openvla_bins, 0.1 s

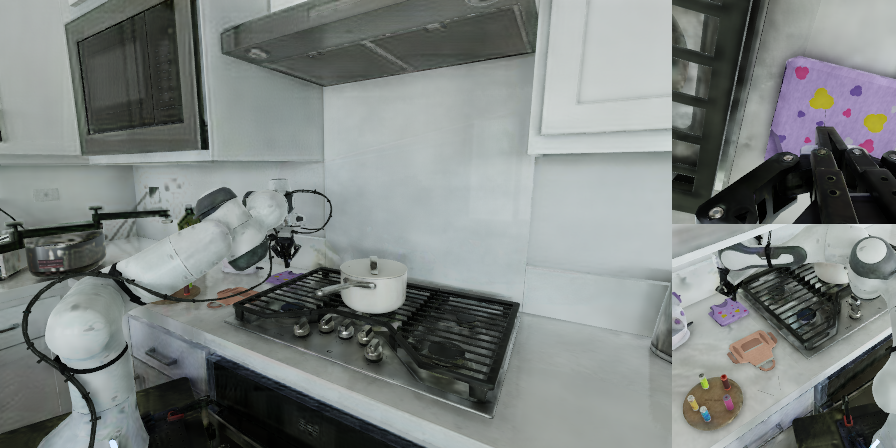R -197 164 1381, 7 97 23, -95 -1 32, 1. Camera 465, -1 -99 -17

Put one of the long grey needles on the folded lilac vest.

129 128 129 129 129 128 0
